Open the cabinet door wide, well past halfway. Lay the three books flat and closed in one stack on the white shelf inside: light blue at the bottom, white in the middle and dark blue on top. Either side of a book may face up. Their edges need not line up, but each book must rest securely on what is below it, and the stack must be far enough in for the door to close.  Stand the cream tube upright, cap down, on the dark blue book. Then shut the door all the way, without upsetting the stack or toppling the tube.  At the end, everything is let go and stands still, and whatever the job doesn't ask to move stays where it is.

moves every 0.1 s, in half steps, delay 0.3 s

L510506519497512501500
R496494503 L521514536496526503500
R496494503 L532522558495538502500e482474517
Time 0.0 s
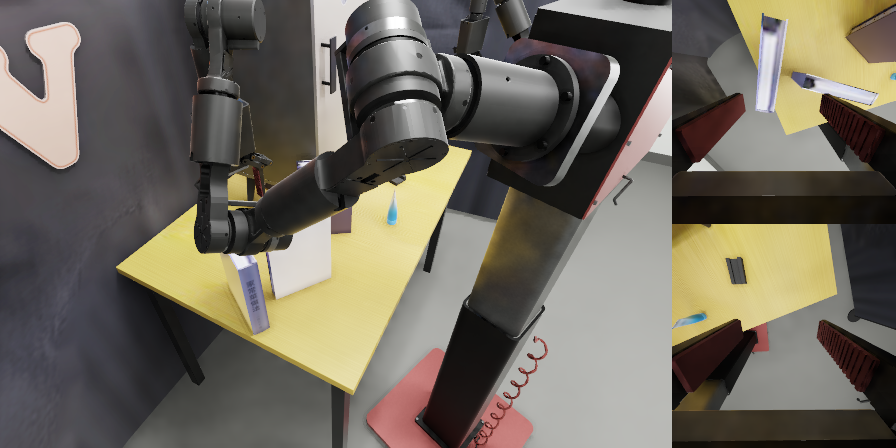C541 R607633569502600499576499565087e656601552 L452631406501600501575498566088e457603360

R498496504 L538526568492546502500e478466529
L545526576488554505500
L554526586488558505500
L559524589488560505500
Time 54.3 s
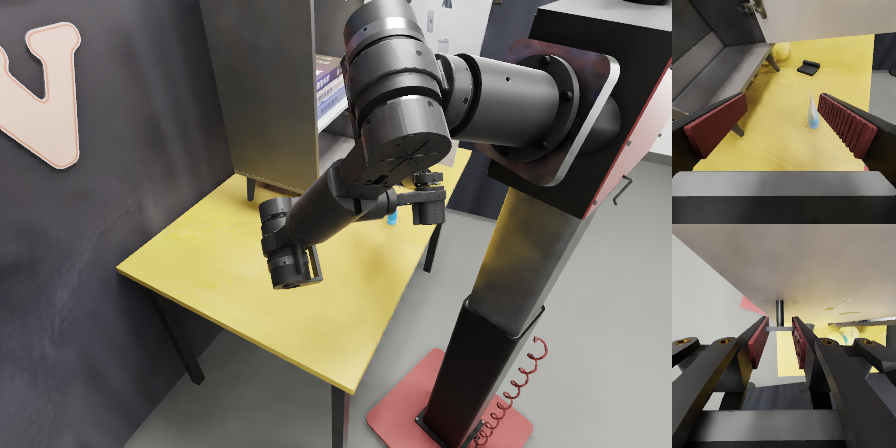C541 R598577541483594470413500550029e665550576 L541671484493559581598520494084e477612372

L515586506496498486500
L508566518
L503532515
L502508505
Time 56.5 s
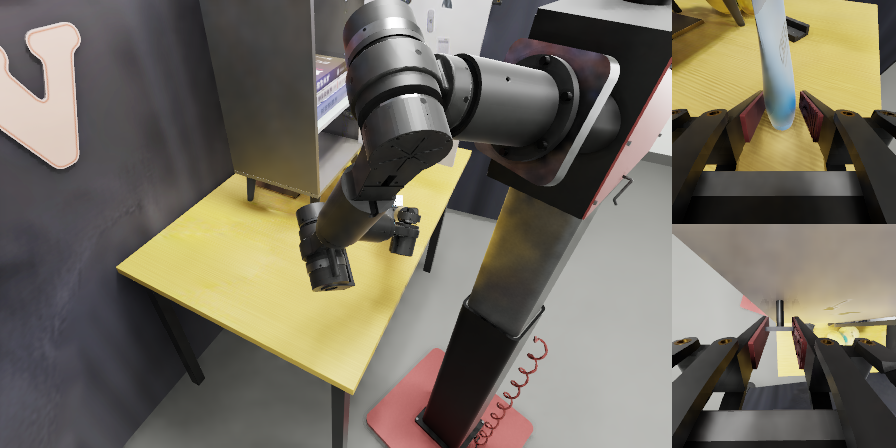C541 R598577541483594470413500550029e665550576 L549709500504561579600501494038e493617378

L500500500500500500489
L500500500500500500494
L499478502500500500494
L498454504500500500494
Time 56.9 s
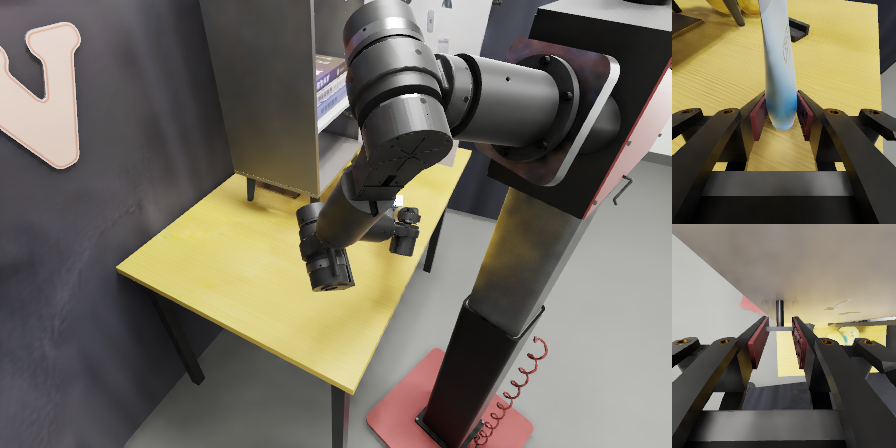C541 R598577541483594470413500550029e665550576 L549709500504561579600501494032e492617378

L488424514501494498504
L476406523503490499500
L467390532503486499500
L459380539501482498500
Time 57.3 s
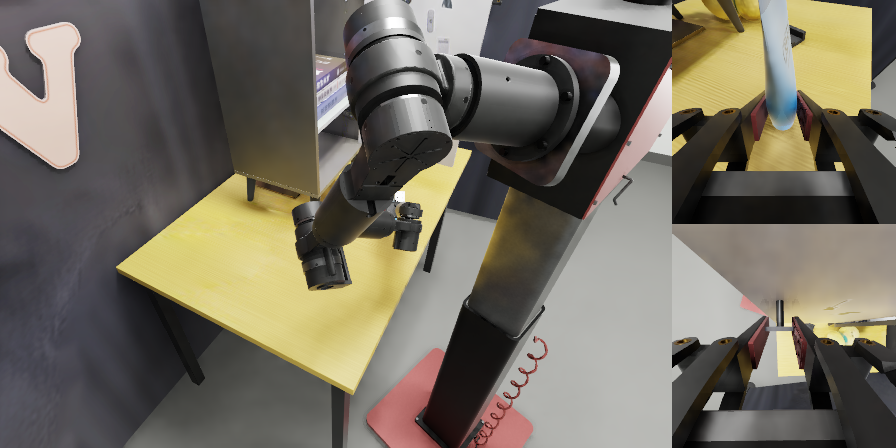C541 R598577541483594470413500550029e665550576 L549701500503562579600502495032e489615379

L454376543501482498500
L454378543501482498500
L454378543501482498500
L454376543503482499500
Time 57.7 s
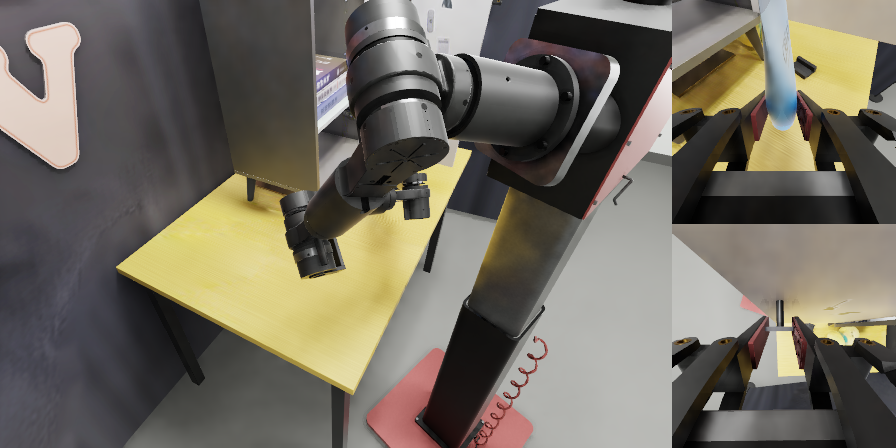C541 R598577541483594470413500550029e665550576 L541678507494561579600502506032e485611384

L452376542503482499500e506476544
L452376542501482498500
L451378540501482498500
L451376540503484499500
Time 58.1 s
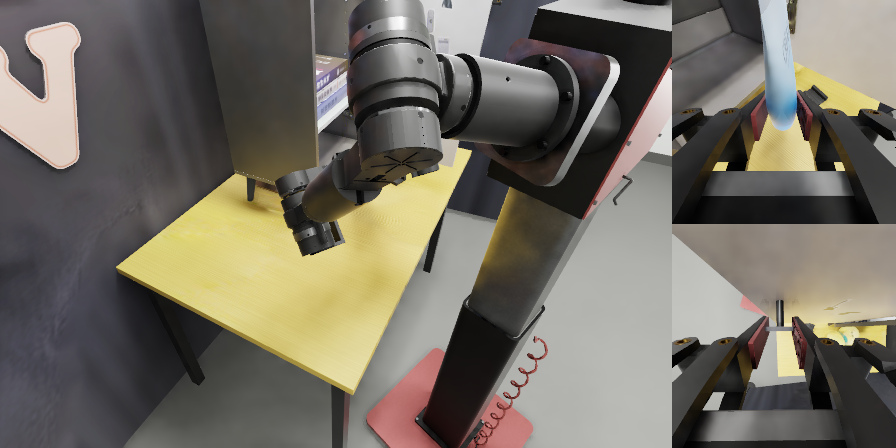C541 R598577541483594470413500550029e665550576 L530654515483561578598502519032e484606393

L450376539501484498500
L448376538501482498500
L445376539501482498500
L444382536501484498500
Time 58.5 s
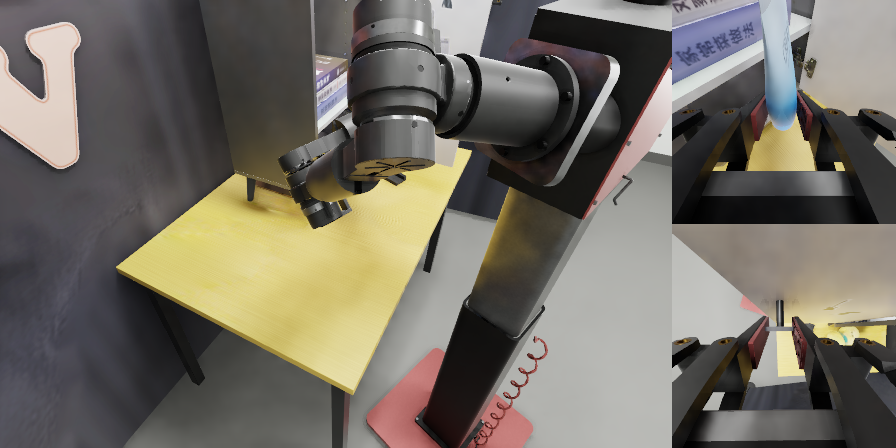C541 R598577541483594470413500550029e665550576 L519630523475561575595502531032e485597403

L436382538503482499500
L434386539502482501500
L424396545500484500500e494416545
L414406549501484498500e491414538
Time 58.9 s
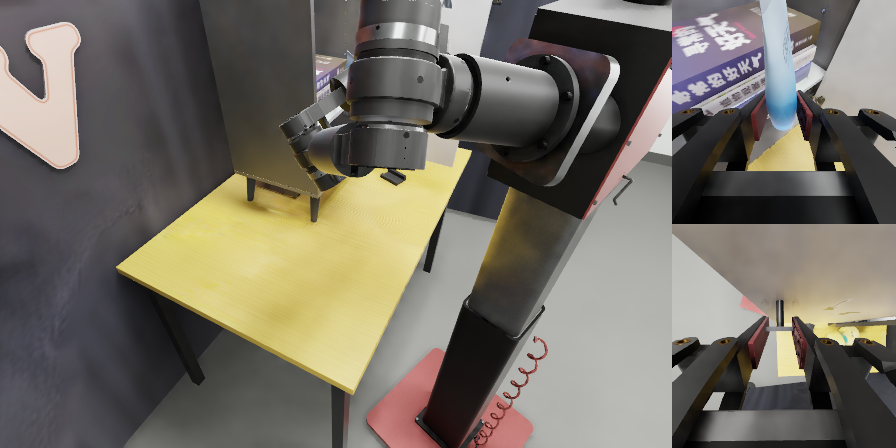C541 R598577541483594470413500550029e665550576 L507606530465561571590501543032e486584415

L402438556500484500500
L401468562500486500500
L423502554500492500500
L444520545
